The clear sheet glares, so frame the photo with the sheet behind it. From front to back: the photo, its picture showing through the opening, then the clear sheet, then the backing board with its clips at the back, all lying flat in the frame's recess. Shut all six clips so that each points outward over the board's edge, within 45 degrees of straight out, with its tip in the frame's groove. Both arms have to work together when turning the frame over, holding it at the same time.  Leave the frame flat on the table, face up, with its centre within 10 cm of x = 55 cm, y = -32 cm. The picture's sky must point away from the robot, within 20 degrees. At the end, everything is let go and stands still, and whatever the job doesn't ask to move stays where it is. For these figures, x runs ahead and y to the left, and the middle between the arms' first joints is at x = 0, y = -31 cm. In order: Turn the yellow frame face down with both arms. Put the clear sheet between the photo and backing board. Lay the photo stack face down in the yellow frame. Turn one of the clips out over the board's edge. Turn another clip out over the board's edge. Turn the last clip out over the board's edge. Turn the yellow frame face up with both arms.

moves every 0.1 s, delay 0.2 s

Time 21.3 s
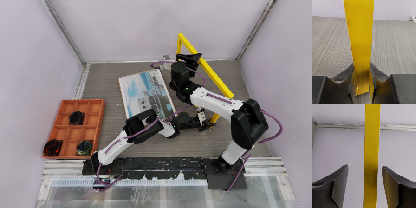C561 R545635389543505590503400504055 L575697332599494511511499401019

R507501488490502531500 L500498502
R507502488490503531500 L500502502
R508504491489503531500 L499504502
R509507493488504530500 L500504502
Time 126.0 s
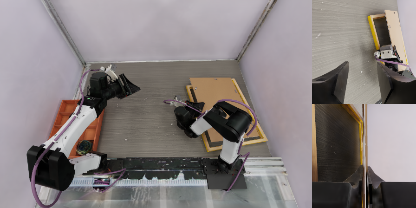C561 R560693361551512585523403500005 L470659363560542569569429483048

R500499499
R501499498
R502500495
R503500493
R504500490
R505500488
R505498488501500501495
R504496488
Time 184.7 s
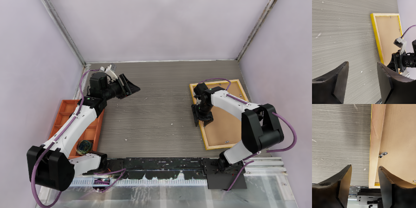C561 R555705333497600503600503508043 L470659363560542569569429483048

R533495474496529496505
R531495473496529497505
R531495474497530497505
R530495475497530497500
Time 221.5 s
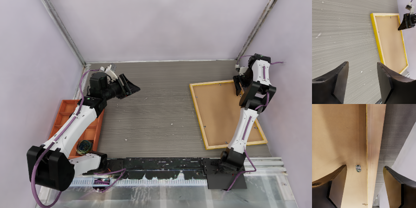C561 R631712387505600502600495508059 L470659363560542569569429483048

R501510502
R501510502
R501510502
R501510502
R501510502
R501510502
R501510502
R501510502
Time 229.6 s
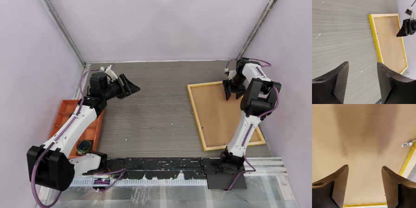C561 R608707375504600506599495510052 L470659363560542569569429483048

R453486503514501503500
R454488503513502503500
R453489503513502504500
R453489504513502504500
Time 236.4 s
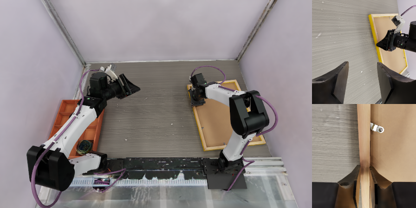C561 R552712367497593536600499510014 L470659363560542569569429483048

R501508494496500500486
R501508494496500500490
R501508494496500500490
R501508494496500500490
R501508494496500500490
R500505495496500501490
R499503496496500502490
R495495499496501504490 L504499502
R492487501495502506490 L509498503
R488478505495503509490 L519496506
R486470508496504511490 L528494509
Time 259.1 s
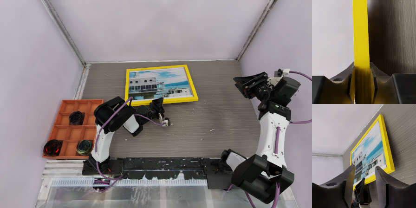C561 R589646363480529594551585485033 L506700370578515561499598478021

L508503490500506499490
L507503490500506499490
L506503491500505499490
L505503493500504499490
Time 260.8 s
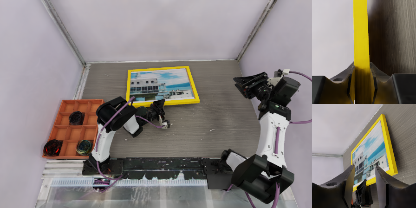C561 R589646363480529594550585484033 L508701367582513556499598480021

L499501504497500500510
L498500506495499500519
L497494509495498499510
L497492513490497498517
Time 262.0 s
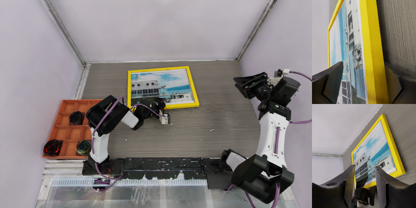C561 R589646363480529594550585484033 L510707367584533543497582443066

L491505515481496502505
L490505512485496502505
L489506508488495503500
L489505503492495503500
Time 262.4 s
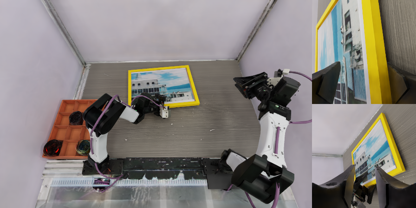C561 R589646363480529594550585484033 L511706369585538537498572430075

L489505498494495504500
L488505495495495504500
L488505492497495504500
L488504489498495503500
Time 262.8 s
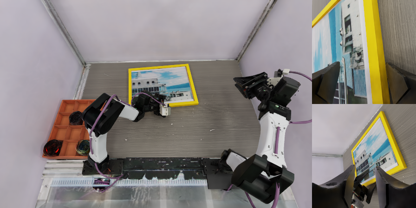C561 R589646363480529594550585484033 L510707369585540535499567426076

L489504488498495503500
L489500490499495503500
L489496491499494503500
L489486491500494503500
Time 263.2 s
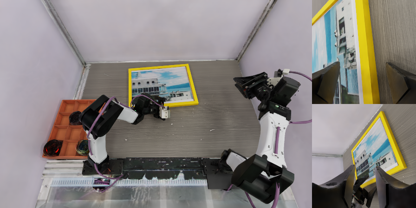C561 R589646363480529594550585484033 L510707364585541533498566425076

L489477492500493503500
L489469492500493503500
L488467492499493504500
L486463492498493505500
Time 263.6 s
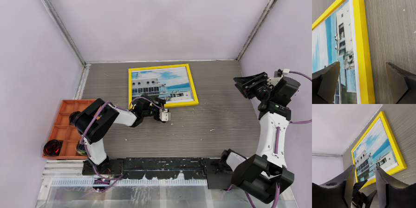C561 R589646363480529594550585484033 L511701359586540533498566425076

L485461492497493506500
L486465496497493506500
L488469501497493506500
L489485506497493506500
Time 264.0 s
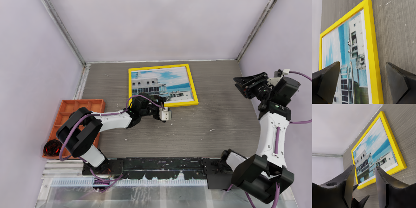C561 R589646363480529594550585484033 L510687354586539533498567426076

L488500507497493507500
L488506508497493506500
L490504508498494505500
L491501510500494503500
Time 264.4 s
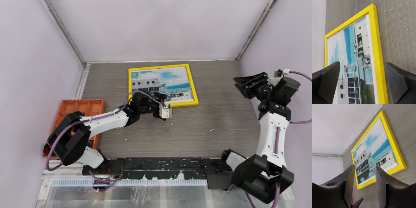C561 R589646363480529594550585484033 L510680353585540533498566425076

L492499510501494503500
L493497510501495502500
L495496509501496501500
L496496506
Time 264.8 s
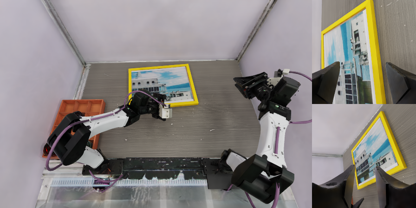C561 R589646363480529594550585484033 L509682353583543534498565424076

L498498503
L498499501
hold
hold
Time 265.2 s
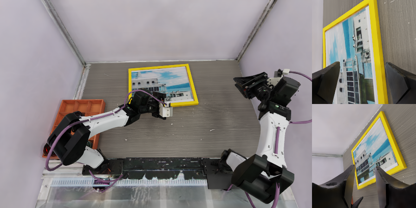C561 R589646363480529594550585484033 L508681354582544537499565424076

hold
hold
hold
hold
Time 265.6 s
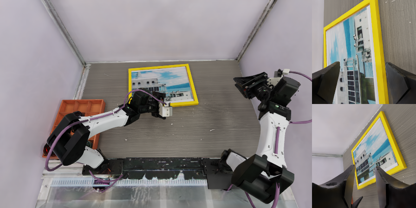C561 R589646363480529594550585484033 L508681355582544537499566425076

hold
hold
hold
hold
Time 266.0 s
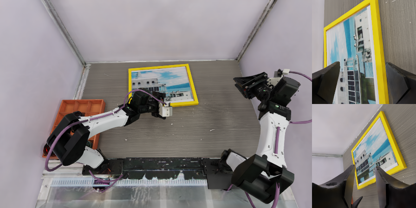C561 R589646363480529594550585484033 L508680355582544537499566425076

hold
hold
hold
hold
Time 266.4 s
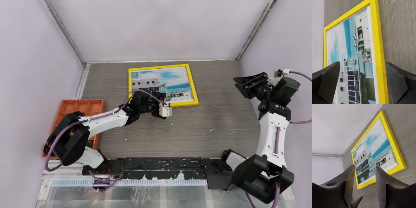C561 R589646363480529594550585484033 L508680355582544537499566425076

hold
hold
hold
hold
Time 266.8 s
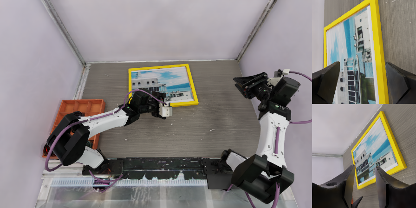C561 R589646363480529594550585484033 L508680355582544537499566425076

done
